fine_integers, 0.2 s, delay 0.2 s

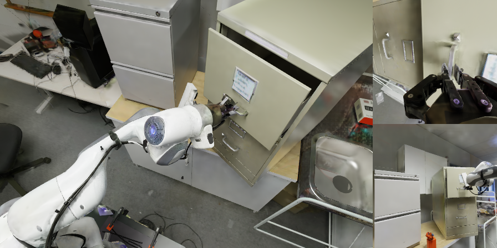R 590 -293 536, 80 -39 -46, 42 -19 89, 12. Camera 98 -350 1105, 52 25 -81, 43 -90 -1
59040,-29326,53610,17953,11390,6773,1208

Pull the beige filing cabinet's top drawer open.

50424,-25214,53807,17948,11386,6949,0
